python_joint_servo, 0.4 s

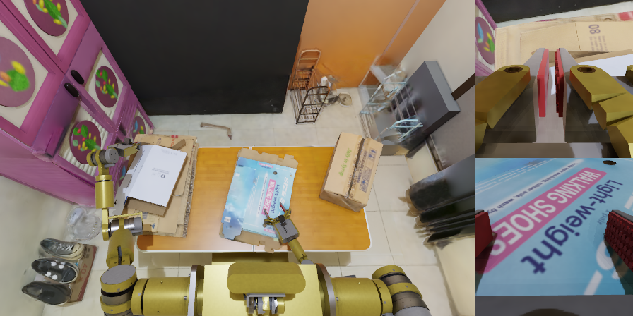R joints -124 85 -142 101 -95 -31 -99, 389 -111 18, 86 35 -37, 37 -93 -1, 83. L joints -126 -66 92 -71 -34 70 18, 708 620 132, 63 -13 -77, -19 -98 1, 5. Camera 54 49 1323, 43 2 -90, 0 -100 -2
right.servo_j([-2.172, 1.484, -2.474, 1.770, -1.660, -0.544, -1.724])
right.gripper.move(0.083)
left.servo_j([-2.206, -1.151, 1.601, -1.231, -0.588, 1.218, 0.313])
left.gripper.move(0.005)

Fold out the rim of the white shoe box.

right.servo_j([-2.197, 1.461, -2.469, 1.794, -1.671, -0.546, -1.718])
left.servo_j([-2.250, -1.176, 1.632, -1.114, -0.582, 1.143, 0.338])
left.gripper.move(0.000)
